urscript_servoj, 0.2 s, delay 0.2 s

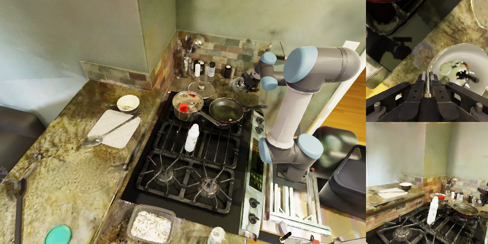R joints -255 -81 126 -148 -82 -120, 292 -440 103, 20 -18 -96, 69 -67 27, 4. Camera 393 680 1025, 18 -62 -76, -96 -28 0
servoj([-4.4526, -1.4075, 2.1910, -2.5866, -1.4293, -2.1012])
rq_move(242)

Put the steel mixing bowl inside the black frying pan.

servoj([-4.3778, -1.6841, 2.2004, -2.3183, -1.4204, -2.1391])
rq_move(254)
